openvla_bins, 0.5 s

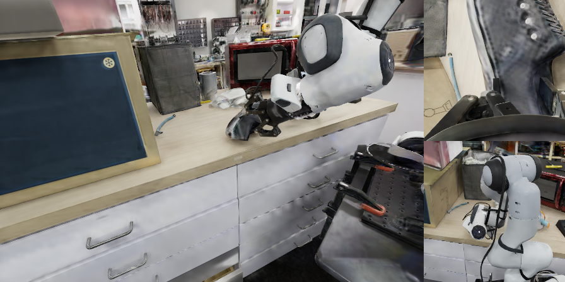R 117 -60 567, -52 20 83, 49 87 9, 49. Camera 283, -9 -87 -48

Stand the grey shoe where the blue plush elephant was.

125 117 124 128 127 128 0
